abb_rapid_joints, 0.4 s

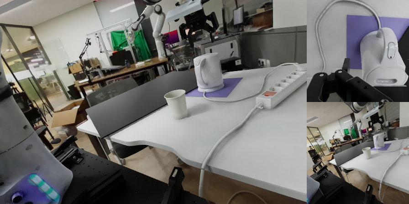R joints 21 27 -40 -107 32 140 -32, 669 -179 248, 26 -2 -97, 8 100 -1, 88. Camera 1 -415 307, 70 63 -34, 56 -78 -29
MoveAbsJ [21.3,27.3,-40.2,-107.5,31.5,140.3,-31.7], vmax, fine, tool0;
g_MoveTo 88.2;

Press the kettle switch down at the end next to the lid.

Stop;
